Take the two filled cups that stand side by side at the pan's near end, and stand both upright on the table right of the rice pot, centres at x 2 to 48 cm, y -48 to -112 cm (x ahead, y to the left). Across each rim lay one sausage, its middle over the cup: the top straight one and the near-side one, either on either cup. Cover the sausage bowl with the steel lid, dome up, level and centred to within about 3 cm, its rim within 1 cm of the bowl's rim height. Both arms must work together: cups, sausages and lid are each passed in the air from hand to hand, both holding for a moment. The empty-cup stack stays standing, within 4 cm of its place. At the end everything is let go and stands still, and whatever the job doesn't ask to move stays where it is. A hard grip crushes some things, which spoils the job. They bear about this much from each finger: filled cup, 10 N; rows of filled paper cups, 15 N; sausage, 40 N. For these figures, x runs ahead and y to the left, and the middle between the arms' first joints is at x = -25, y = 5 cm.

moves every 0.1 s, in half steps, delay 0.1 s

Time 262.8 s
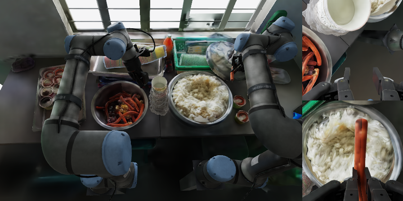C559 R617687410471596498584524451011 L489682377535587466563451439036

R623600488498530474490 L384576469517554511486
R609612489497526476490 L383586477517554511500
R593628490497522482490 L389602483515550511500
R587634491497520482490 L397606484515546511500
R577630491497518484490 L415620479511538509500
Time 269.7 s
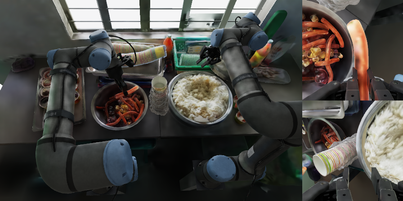C559 R564679418438576481578562492036 L469687375529591472554460426015

R423480507503482518500 L640462565489442481490
R466492504502492508500 L651490561489442481490
R486496501 L651496561489444481490
L653502559487444481490
L653502559487444481490
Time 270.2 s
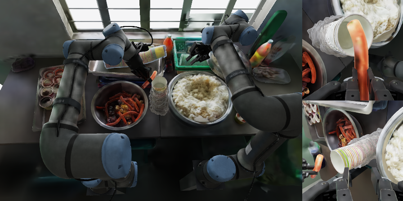C559 R552676419433570475572570501036 L501680389553583483573445459015

L653504559489444483490
L651504559489444483490
L641504555489446483490
L633504552489450483490
L600504538493464488490
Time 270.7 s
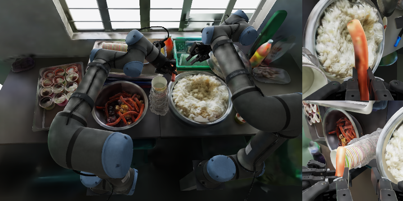C559 R552676419433570475572570501036 L535681403567574503574433497015

L574502529495474492490
L533502512496488496490
L516502505498494498490
hold
hold
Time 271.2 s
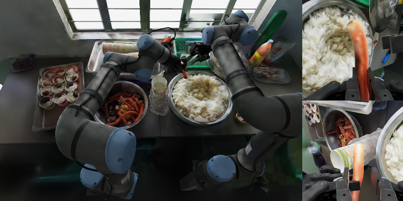C559 R552676419433570475572570501036 L547681407569571511570430511015

hold
hold
R488512499
R478522497
R468530494500502500500
R468528492
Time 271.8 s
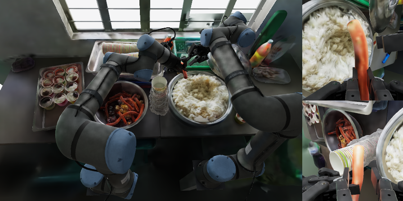C559 R550678419433570475572569501036 L547681407569571511570430511015

R472526492
R476522493
R484512495500500500464
R492504496500500500464
R496500498500500500466
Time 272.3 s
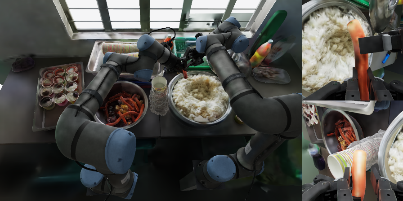C559 R545683418433570476572569500026 L547681408569571512570430511014

R498500498500500500481
R498500498500500500484
R498500498500500500484
R498500498500500500484
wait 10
L500500502500500500522
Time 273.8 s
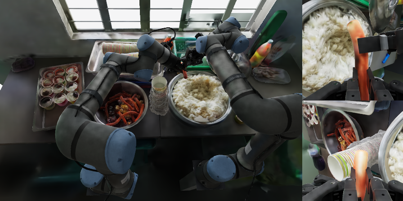C559 R545683418433570476572569500016 L547681407569571512570430511014

L500500502500500500522
L500500502500500500522
L500500500500500500513
hold
hold
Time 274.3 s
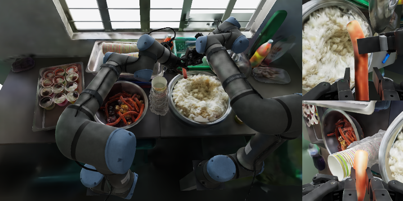C559 R545683418433570476572569500016 L547681407569571512570430511036

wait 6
L484484497
L468468496
R522500495498504496490 L450444497508512500514
R543500489496508492490 L446434503516526501514
R586502477497516484490 L459442512526540502513
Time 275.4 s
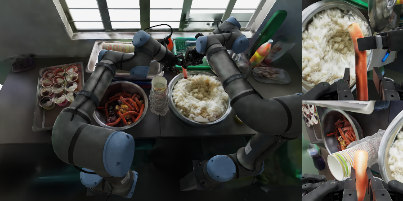C559 R546683417433571476573568499016 L541675407570571510571430506043

R610502469495520480490 L477460517530546502500
R637502462495524476490 L491474519534550502500
R643502461494526474490 L489474521534552502500
R649502459494526472490 L489474521534552502500
R649502457494526472490 L489474521534552502500
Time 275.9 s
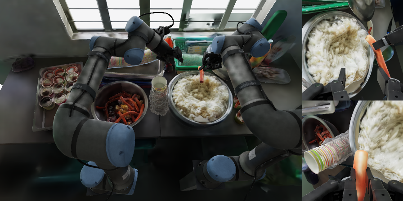C559 R573683410443581484582555484016 L536666411571571502566435463050

R651502457494526474490 L491476519534550502500
R649500459496528474490 L491474521532550502500
R649502459494528474490 L489476521532550502500
R649502459494526472490 L489476521532552502500
R649518457494526472490 L489478521534550502500
